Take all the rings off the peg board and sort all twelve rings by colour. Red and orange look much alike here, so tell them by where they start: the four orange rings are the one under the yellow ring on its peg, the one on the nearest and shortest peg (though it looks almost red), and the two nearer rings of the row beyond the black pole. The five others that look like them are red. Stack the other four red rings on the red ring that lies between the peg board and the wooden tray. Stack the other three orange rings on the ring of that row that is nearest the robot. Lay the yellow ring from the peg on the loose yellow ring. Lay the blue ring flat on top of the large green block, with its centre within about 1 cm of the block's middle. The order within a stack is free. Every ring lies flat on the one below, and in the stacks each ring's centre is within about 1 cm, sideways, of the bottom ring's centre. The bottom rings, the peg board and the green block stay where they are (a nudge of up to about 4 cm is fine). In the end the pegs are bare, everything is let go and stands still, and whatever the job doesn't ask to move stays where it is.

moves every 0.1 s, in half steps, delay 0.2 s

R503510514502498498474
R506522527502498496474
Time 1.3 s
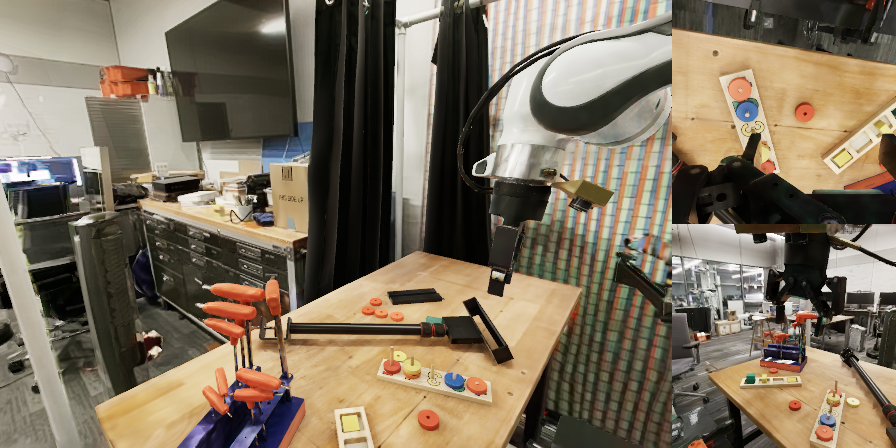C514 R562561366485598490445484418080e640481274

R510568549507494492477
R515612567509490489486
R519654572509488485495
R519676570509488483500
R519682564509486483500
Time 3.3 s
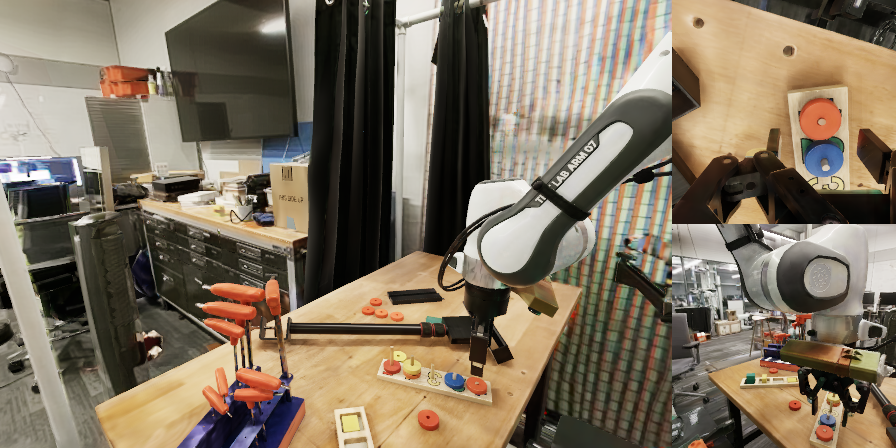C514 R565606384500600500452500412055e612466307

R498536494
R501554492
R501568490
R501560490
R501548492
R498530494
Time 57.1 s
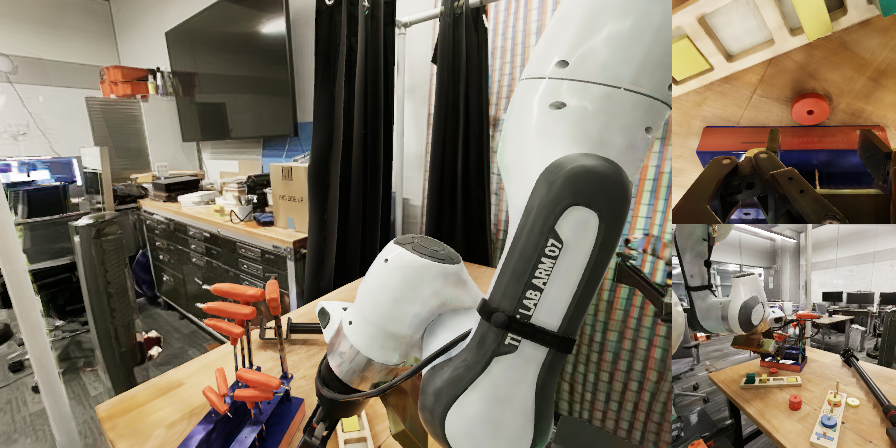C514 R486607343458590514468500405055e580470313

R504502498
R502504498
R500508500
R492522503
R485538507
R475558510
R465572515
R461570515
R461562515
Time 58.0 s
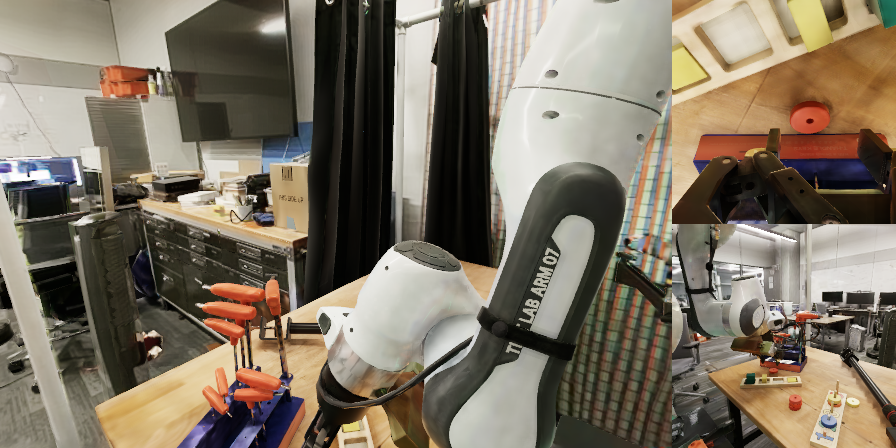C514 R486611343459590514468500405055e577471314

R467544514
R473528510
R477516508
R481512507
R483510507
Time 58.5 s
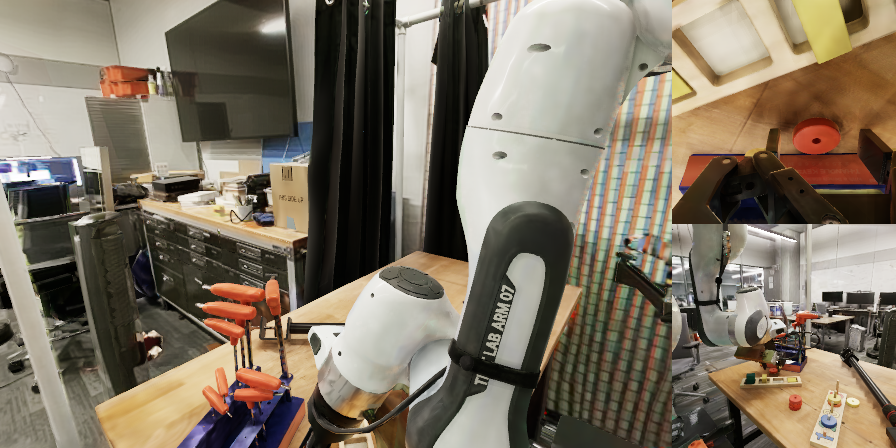C514 R483617344460590514468501405055e568475316

R485512507
R488512505
R490510505
R494506502500500500460
R496502500500500500460
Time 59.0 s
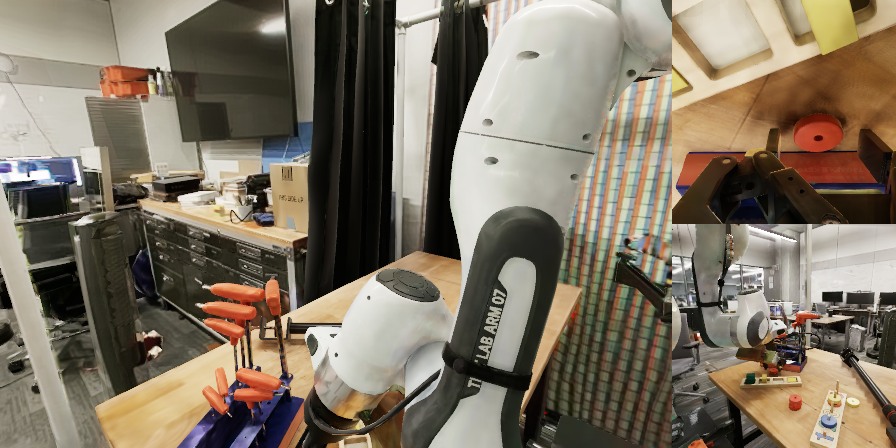C514 R481619345459590514468500405055e567476317

R500498500500500500460
R502496500500500500460
R502496498500500500464
R502496498500500500465
R502496498500500500465
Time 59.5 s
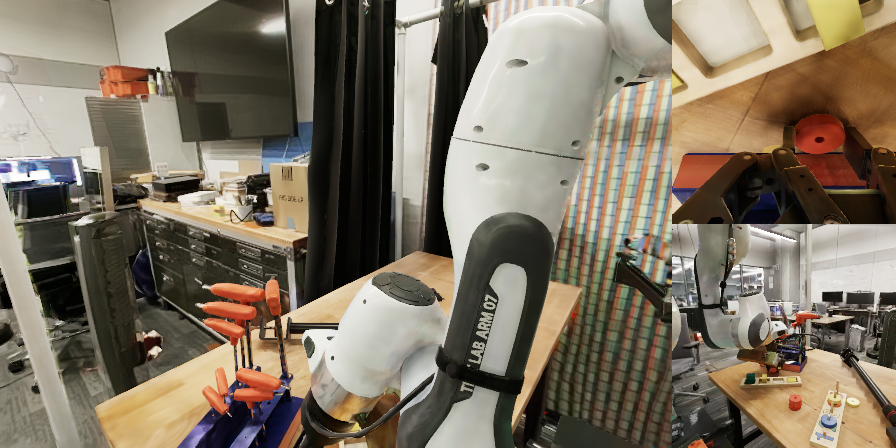C514 R481619345459590514468500405035e566476317

R504496498
R502496498
R504496498
R504496498
R510482497
R516468495
R545428493500494498490
R571396491498490498490
R612386510508482499490
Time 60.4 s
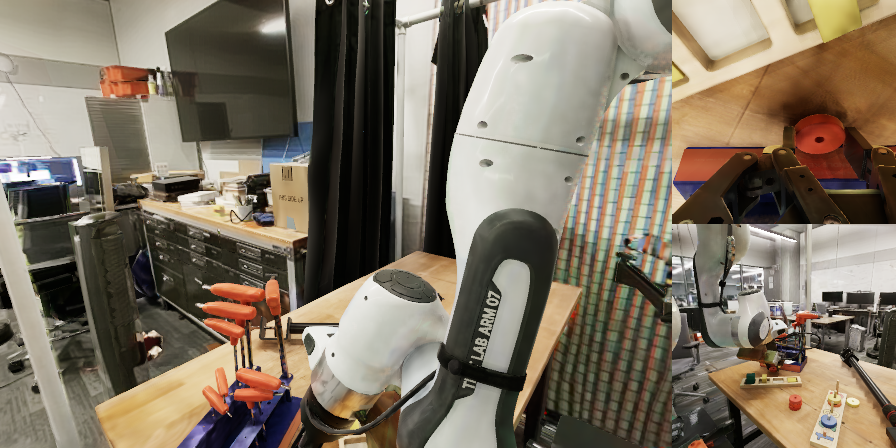C514 R480616345457589514469500405035e571474317

R603410520500484496490
R624420527498476494490e727476549
R636444528492466493490e749502581
R660458538490454493490e785530598
R689482550488444493490e809558606
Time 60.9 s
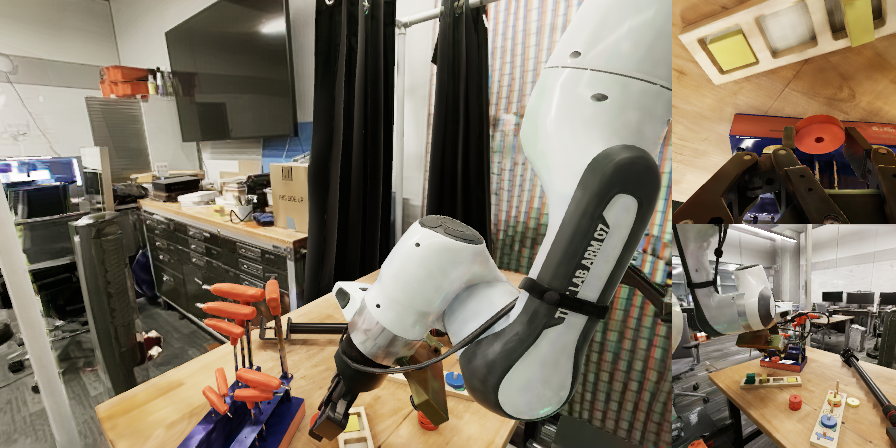C514 R493600351456588516476505403035e596469318

R707504550484438495490e824588593
R698524531482436501490e806608569
R670532511481438507490
R611526494485450511490
R569518493491462511490
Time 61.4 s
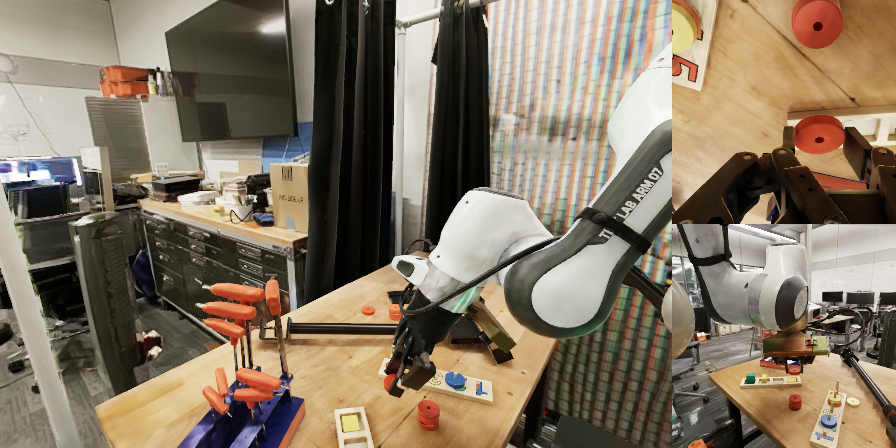C514 R528602367461592502504503400035e632475327

R531510490495474508490
R515506491498484504490
R507506492500488502490
R506506494500492500490
R508506497500494500490
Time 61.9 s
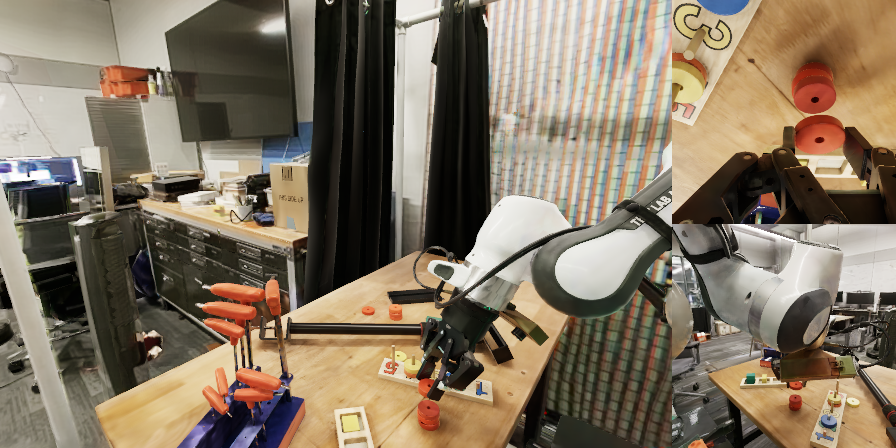C514 R536604367457590493517500401035e651485328

R508506499500494500490
R508506499
R506504500
hold
hold
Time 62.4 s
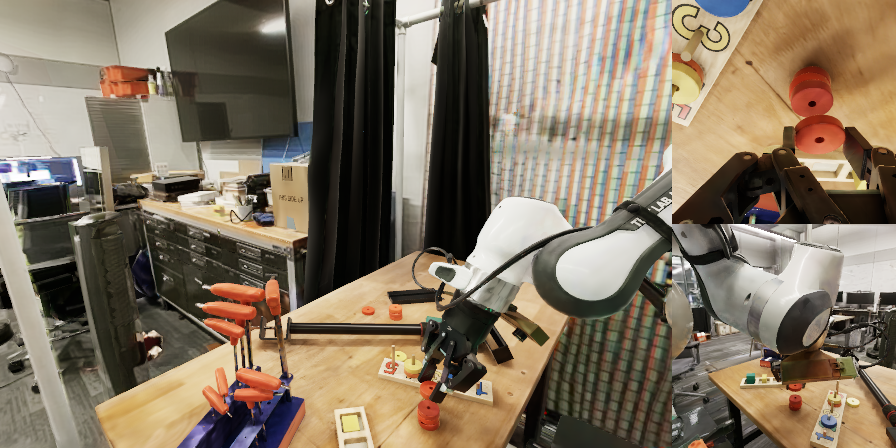C514 R536604366458590492520501402035e652485328

hold
hold
hold
hold
R502510502
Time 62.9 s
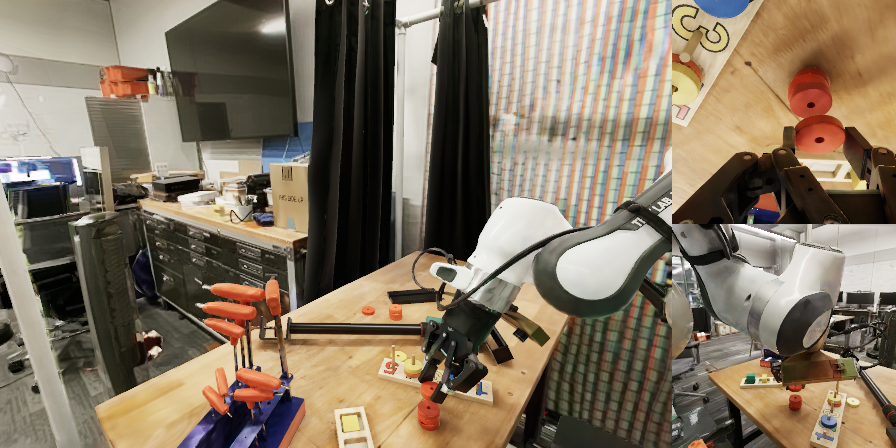C514 R537604366457590492520500402035e652486329

R502518504
R502528504
R498534504
R496530506
R495526508
R495518510e468486522
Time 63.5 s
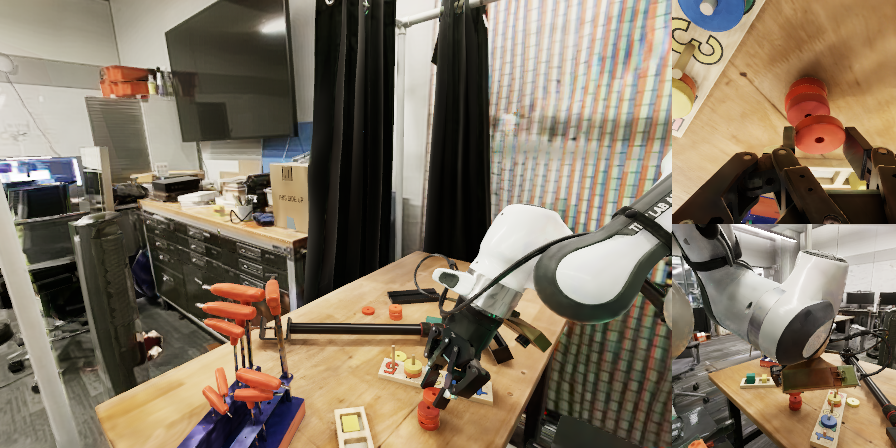C514 R538607365456589490520499402035e652486331

R497512512e475488516
R495506514
R493502516502504498490
R491500513502506498490
R491500513502506498490
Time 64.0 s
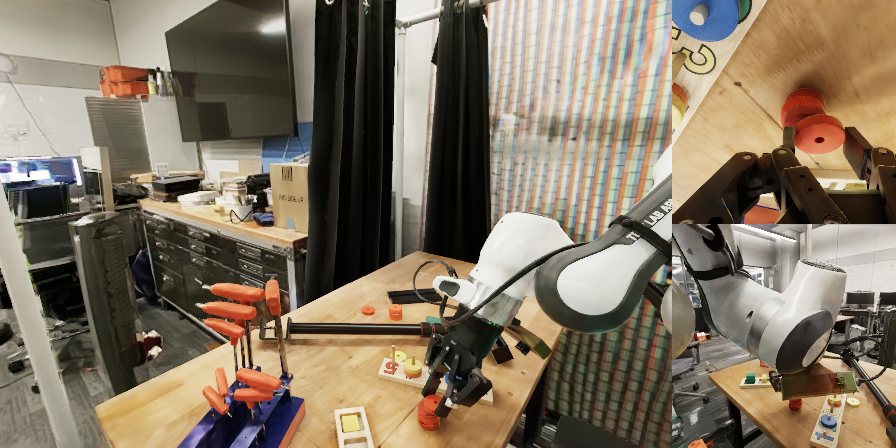C514 R538610365457590489522499403035e650486333

R493500512
R497502508
R502504506502502498520
R502502502502500498520
R502502500500500500520
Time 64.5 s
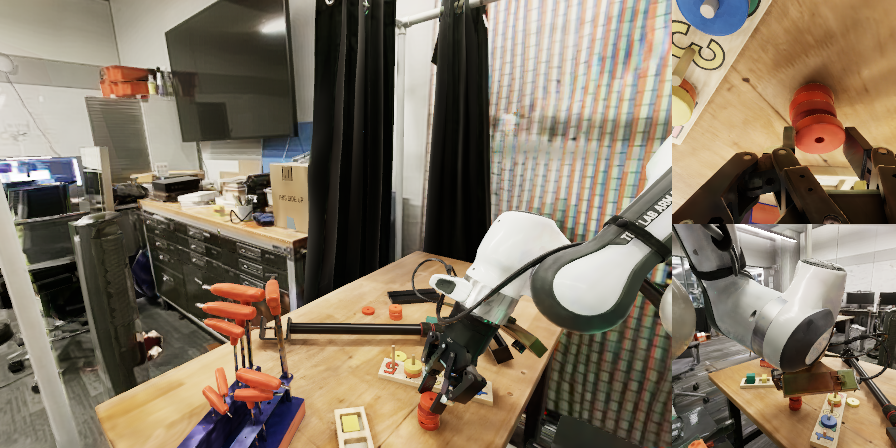C514 R537610366457590491520500402035e648485334

R500500500500500500513
R500498498500500500505
hold
hold
hold
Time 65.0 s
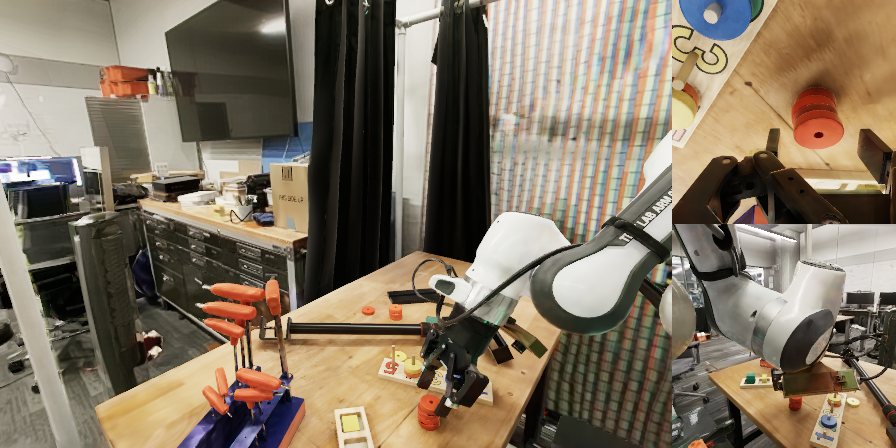C514 R537610367458590492520500402055e647484333

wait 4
R500490498
R500482498
R502462506498508496500
R503444510495518492500
R504438530491538483500
R502438548490554477500
R503452564486564469500
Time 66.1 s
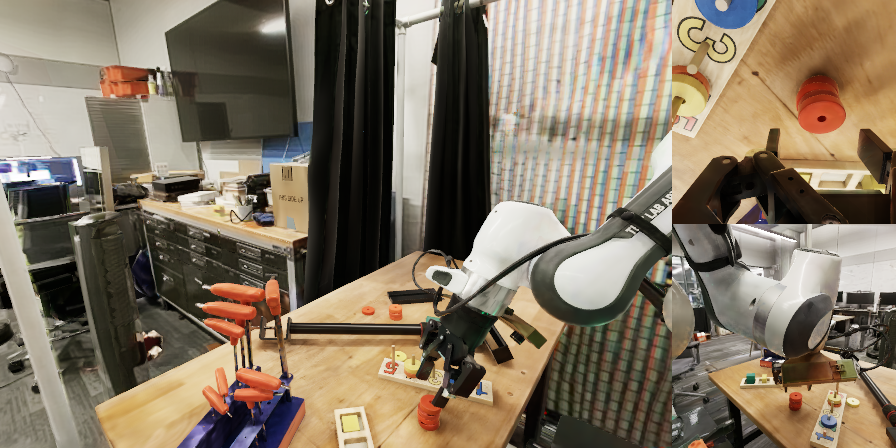C514 R537605368460592495514501401055e648483330

R503466572487568465500e420450492
R504486581487570461500
R503498587487572459500
R500512584487572457500
R498520584487570455500
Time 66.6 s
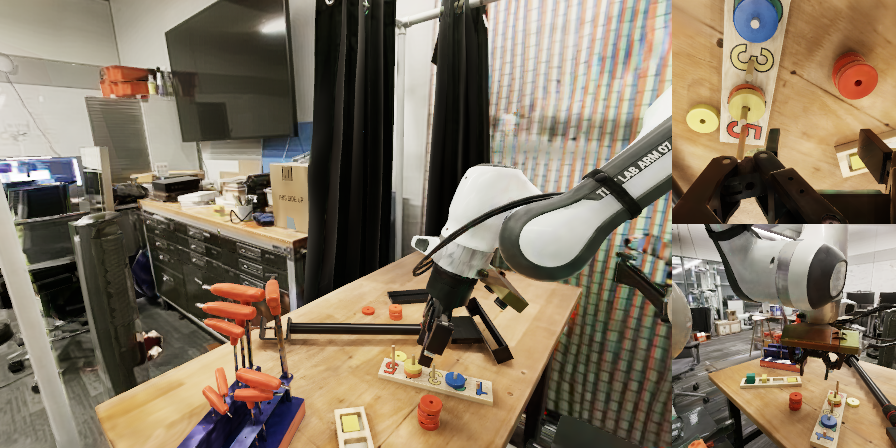C514 R537596380475597502473495404055e641478325

R497526568491556461500
R498526554494542467500
R503520534498526478500
R504512520497516486500
R505506508495508492500
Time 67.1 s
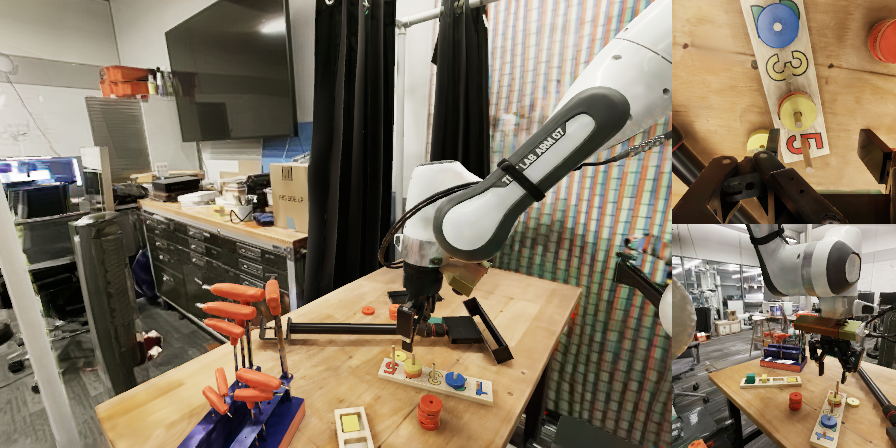C514 R536600393497600502439500421055e616470327

R504502502494506498500
R502498498494504500500
R500498496492504499500
R498498496494502500500
R496498496
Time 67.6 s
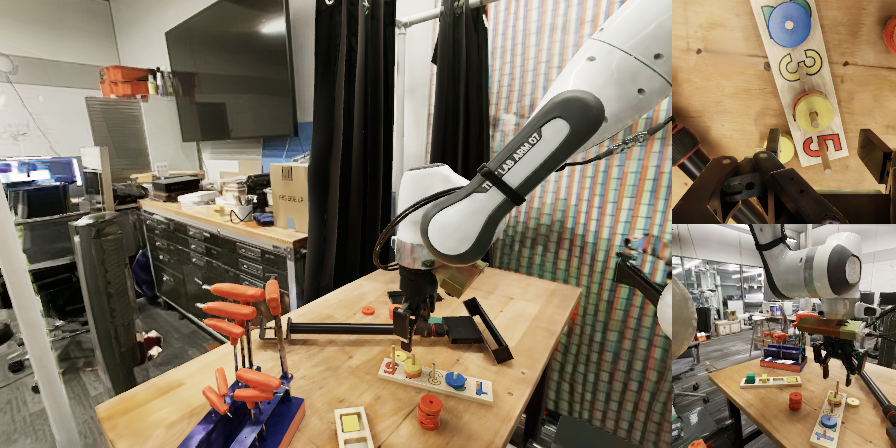C514 R537601394500600502436502423055e610469327

hold
hold
hold
hold
hold
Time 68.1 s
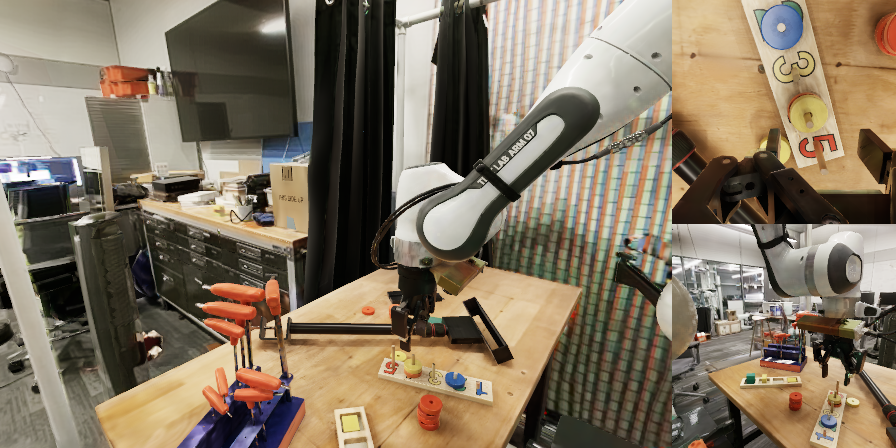C514 R537600393500600500435500424055e610469327

hold
hold
hold
R502504502500510500500
R502506502500520500500
R502522502500528500500
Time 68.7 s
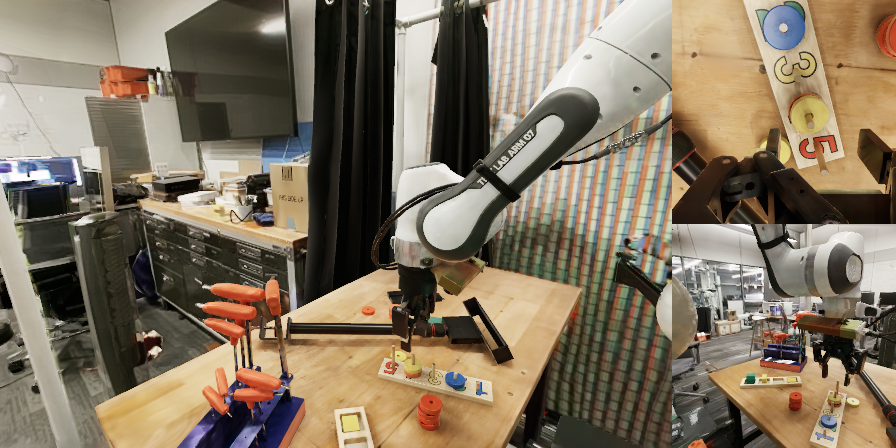C514 R537600394500600500436500424055e609469327

R500538502502534500500
R498556504504530500500
R498572504506524498500
R502566504508514497500
R509554513511508493500
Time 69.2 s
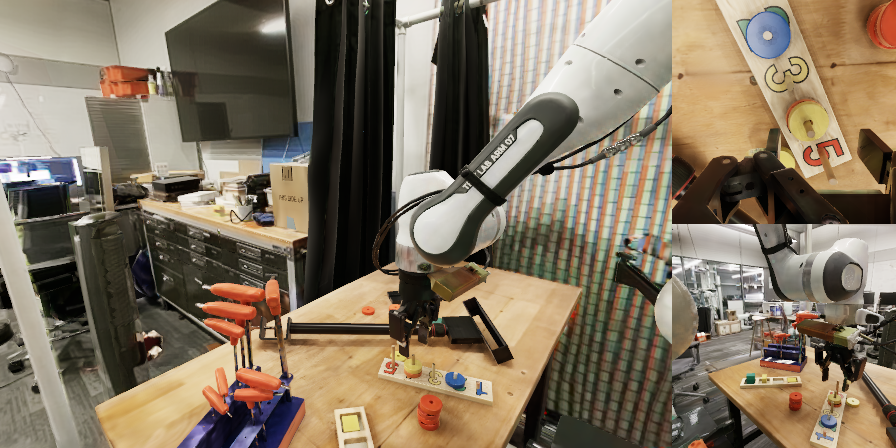C514 R536606392497600495424495435055e601469325

R515536519513502491500
R515522517511502493500
R509512513508500497500
R503506510
R500502506
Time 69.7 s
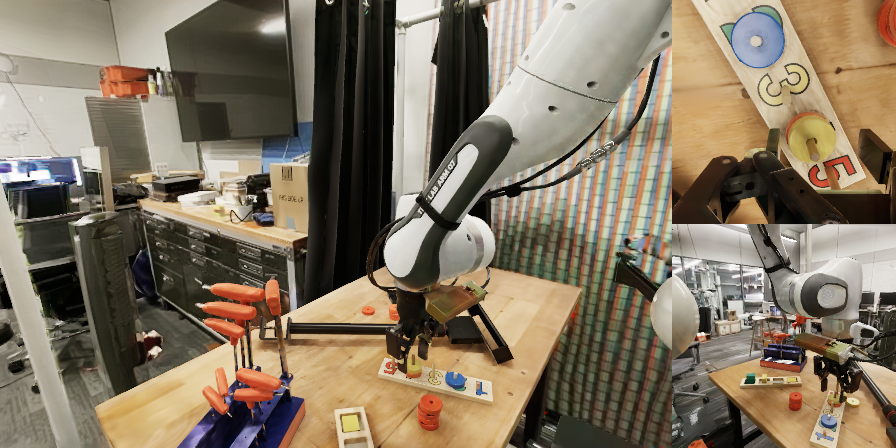C514 R537612393501600498422499437055e584470319

R500502504
R502502502
R502504500
R504504498500502500460
R504504496500502500460
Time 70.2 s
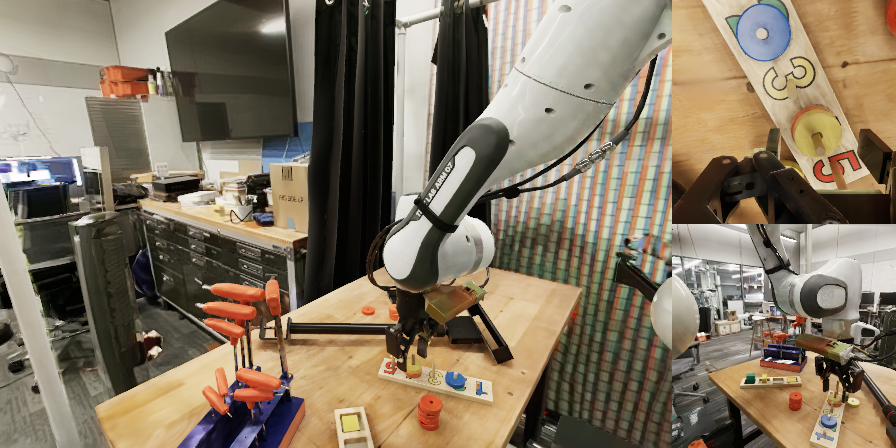C514 R536612394500600500422500437055e583470319

R502504496500500500460
R500502496500500500460
R500500498498500500465
R500500498498500500465
R500500498498500500465
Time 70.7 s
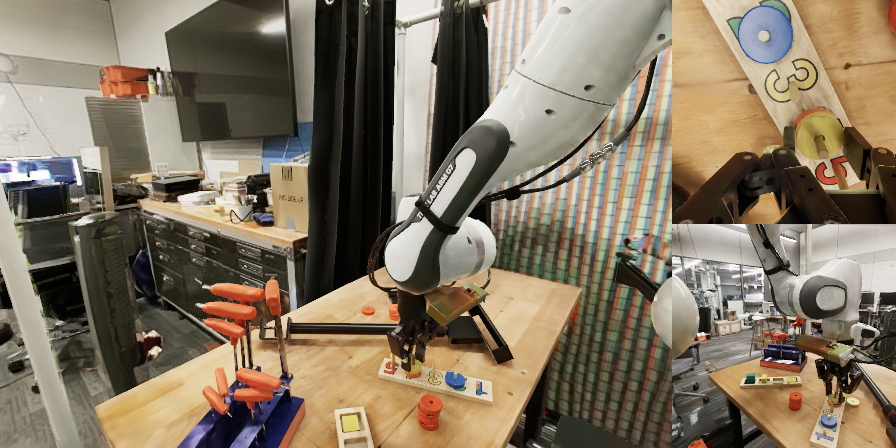C514 R537613394500600501422501437035e583470319

hold
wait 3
R502490494
R505480492
R505458488
R499456484496502504490
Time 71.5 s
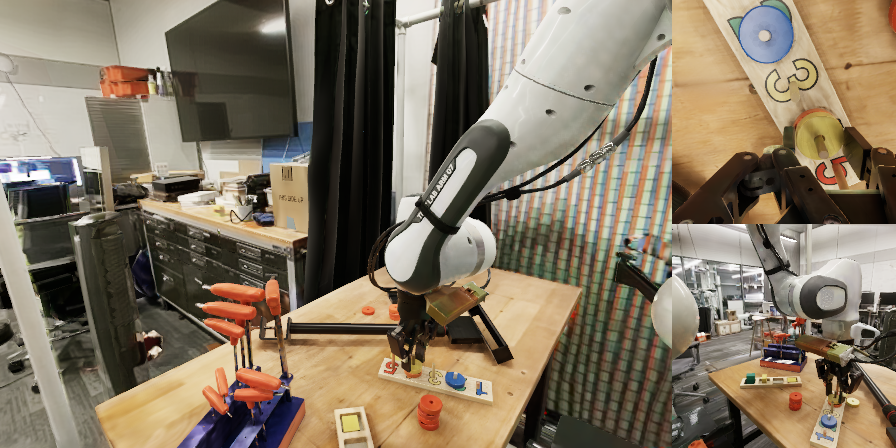C514 R538612395502600502423503437035e587470320

R496436478491504509490
R497402482491504509490
R499372486491504507490
R498348498496514506490
R502338504496524504490
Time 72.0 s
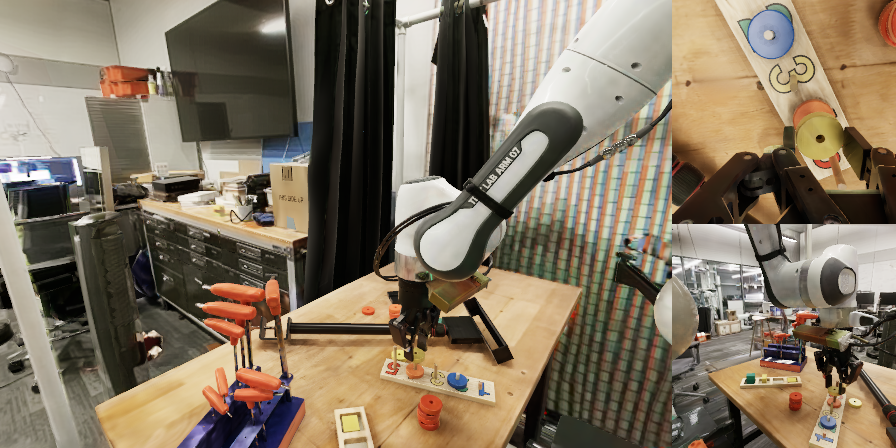C514 R538604393502600502423503436035e605469326

R500352528498546502490
R498370548498562498490
R497454562498574494490
R491530566497580492490e374478496
R492598556495584490490e320478498
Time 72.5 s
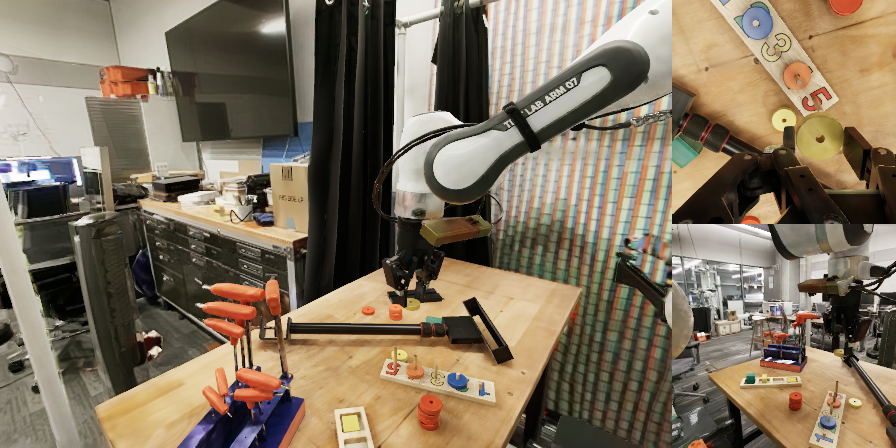C514 R535576399495600501409496459035e620470324

R492636558499586486490
R496648552501586484490
R499652546503584482490
R501622540505568482490
R503592536505552482490
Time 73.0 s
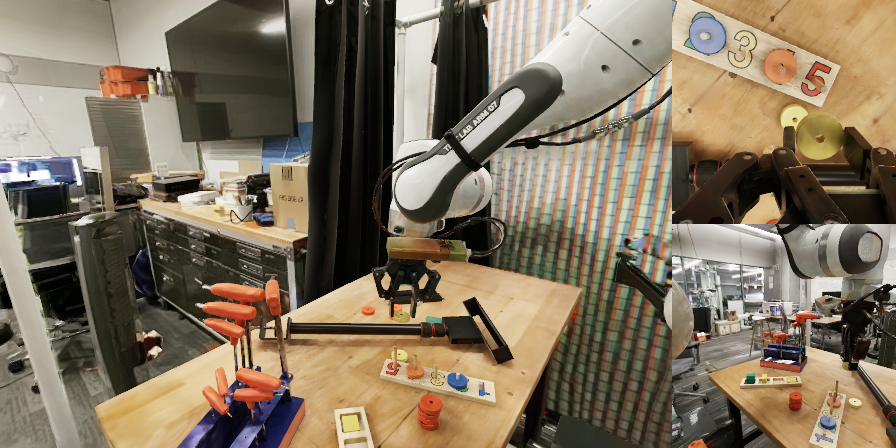C514 R532595404493600497401494510035e598469323

R500552528505530486490
R496522524505518492490
R495502518502510496490
R495494514500508500490
R493492510
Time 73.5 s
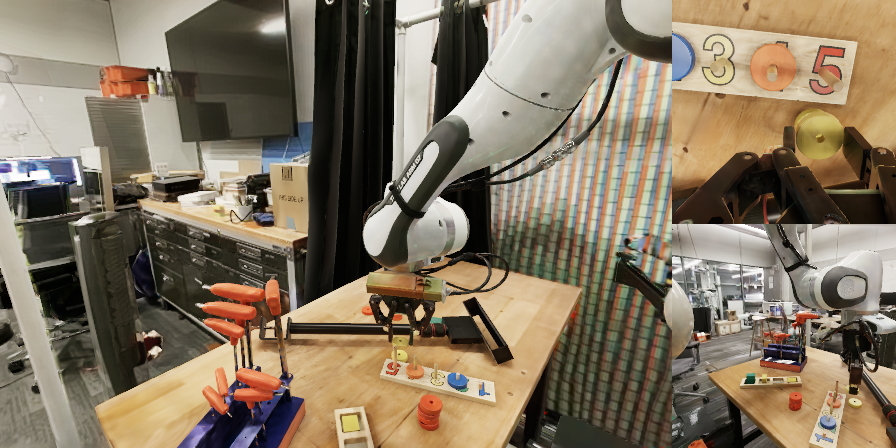C514 R533608407500600500404500530035e575473321

R493494508
R494496504
R496498500
hold
hold
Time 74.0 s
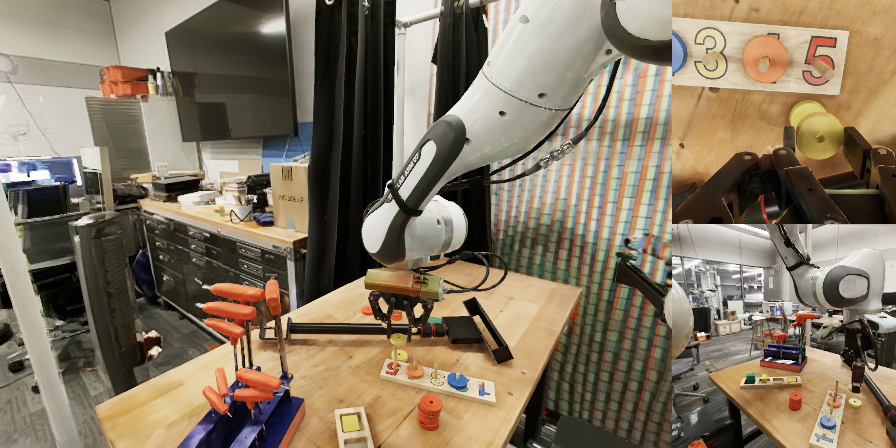C514 R532607409499600501405499532035e575473322

hold
hold
hold
hold
hold
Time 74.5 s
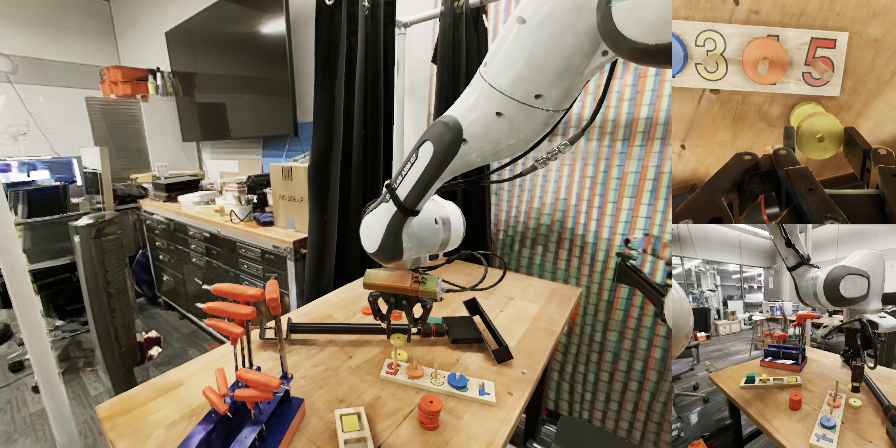C514 R532607409500600500405500532035e574473322

R502502502500494500490
R504504504500490500490
R505516508500484500490
R507526513500482500490
R509538513500482500490
R509548515502484498490
R507542515504488498490
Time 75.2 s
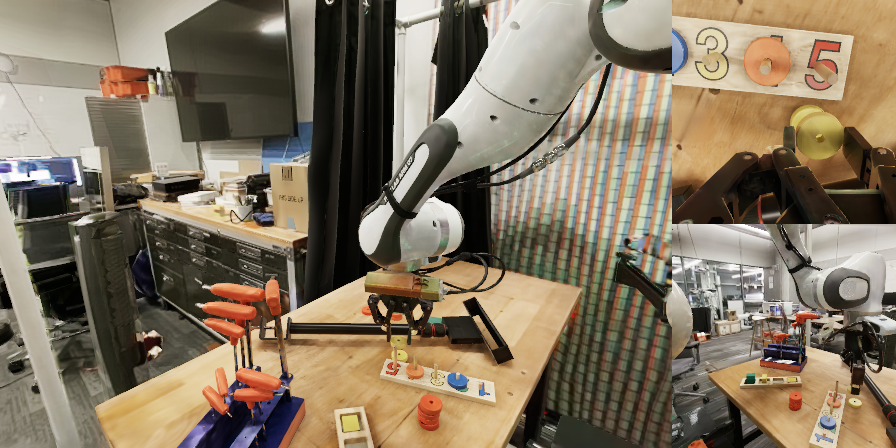C514 R533609408500600499404500528035e572474322

R505534516506490498490
R503520516506492500490
R503510516506494502490
R503502516506494502490
R505500514506494502490
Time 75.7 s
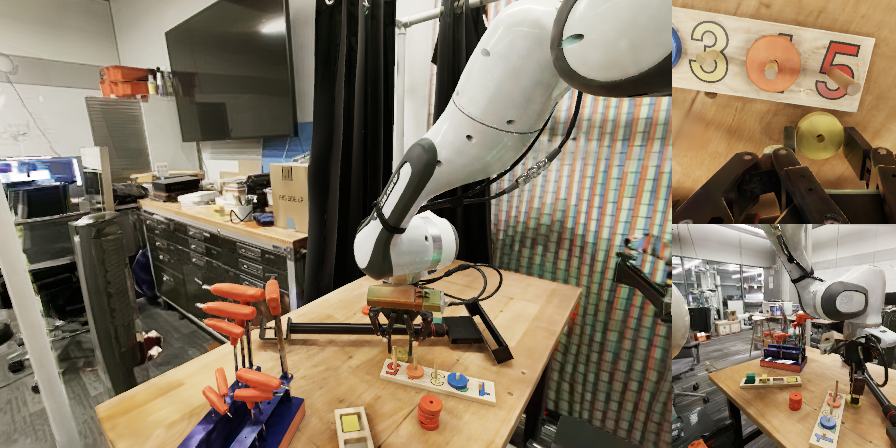C514 R533616408501600498403502525035e567477324

R503500514506494502490
R503500514506494502490
R503500510504496502490
R504502504
R502502500502498500520
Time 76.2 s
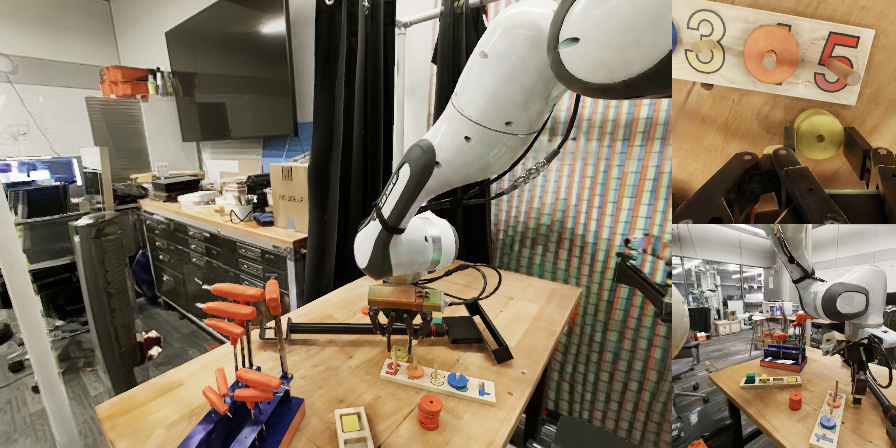C514 R533615410500600499403500523035e566477324

R502502498500500500520
R502502496500500500520
R502502496500500500513
R502500496500500500505
hold
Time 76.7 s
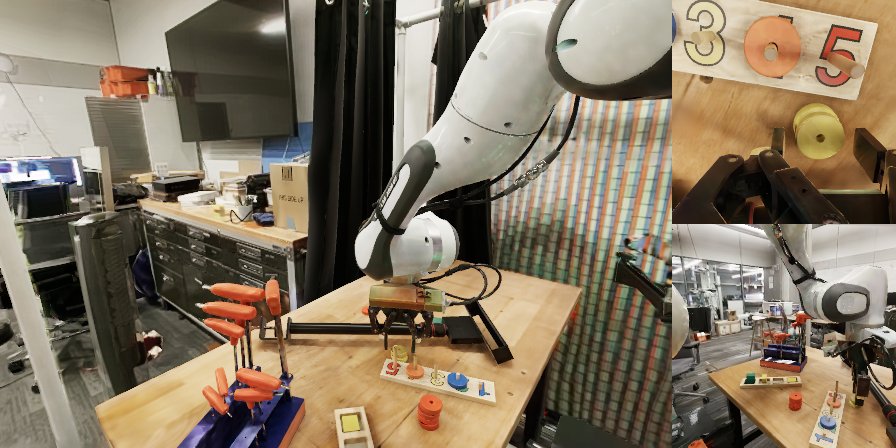C514 R533616411500600500403500522052e566477324

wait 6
R498492498
R498484498
R498466498
R500448498
R504432496
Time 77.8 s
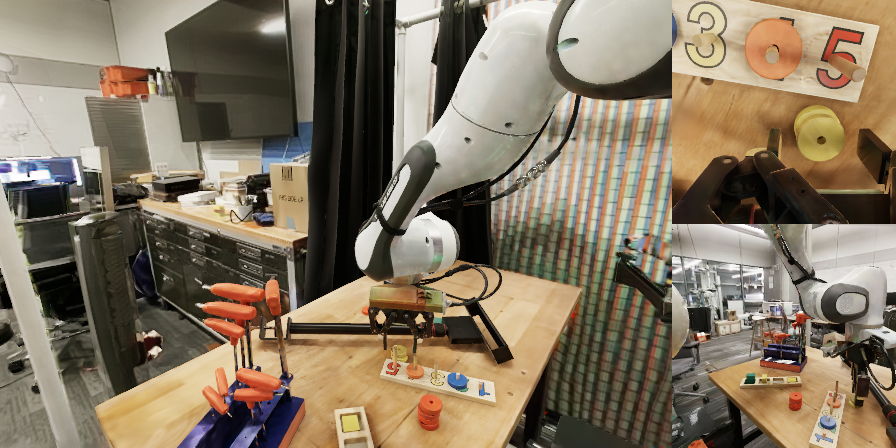C514 R533615411500600500402500522055e567477324

R505424490
R508424479494494500500
R511428467494484500500
R516442449494462500500
R519454433494444500500
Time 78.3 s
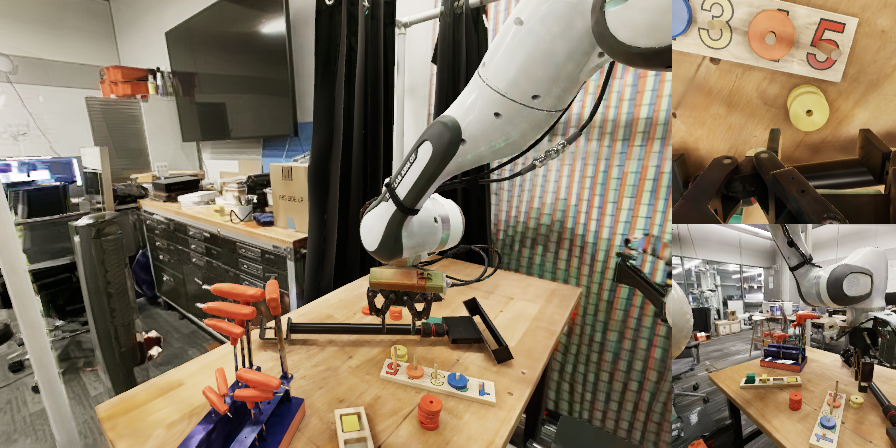C514 R533603412500600503401500516055e578472322

R522470421492432501500
R522480417492426501500
R522492419492422501500
R522500423494418502500
R518506441494434502500
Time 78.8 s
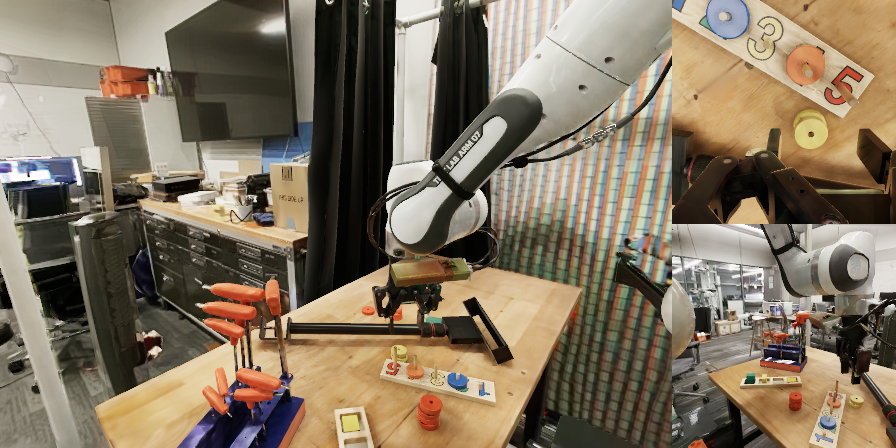C514 R535599402501600503402502480055e596468323

R513508459496450500500e544502501
R511504481498470500500e522500500
R510500497500484498500
R512498505502492498500
R511496509
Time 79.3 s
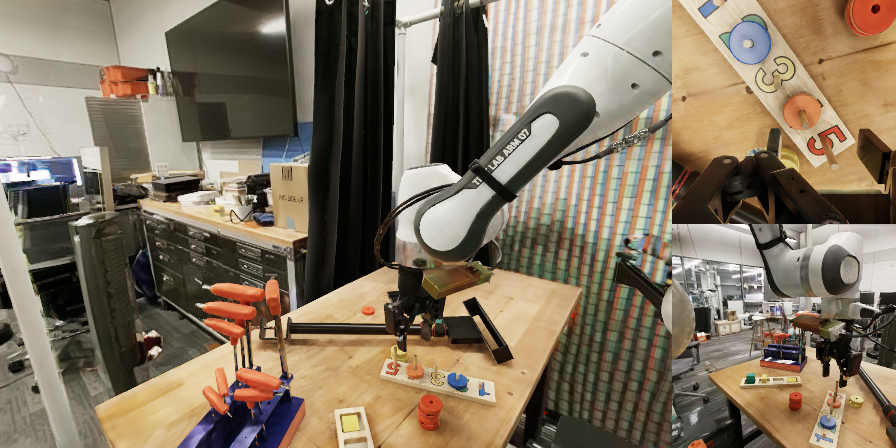C514 R537601392499600499415499448055e608468325

R511496509
R509496509
R509498509
R506498504
R504498502
